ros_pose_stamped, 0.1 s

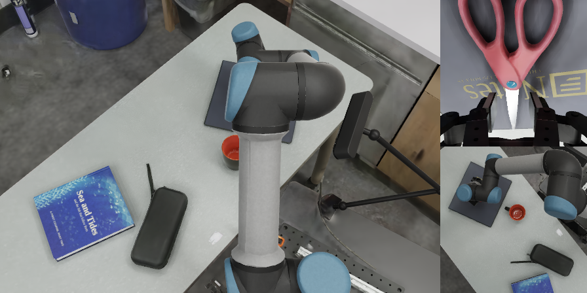R 374 -526 49, -42 -2 -91, 3 -100 0, 32. Camera 51 342 1304, 26 -43 -86, -85 -52 0
pose: {position: {x: 0.3740, y: -0.5260, z: 0.0487}, orientation: {x: 0.976, y: 0.015, z: -0.217, w: 0.005}}
gripper: {position: 0.0320}

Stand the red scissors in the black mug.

pose: {position: {x: 0.3729, y: -0.5245, z: 0.0468}, orientation: {x: 0.976, y: 0.015, z: -0.219, w: 0.004}}
gripper: {position: 0.0291}
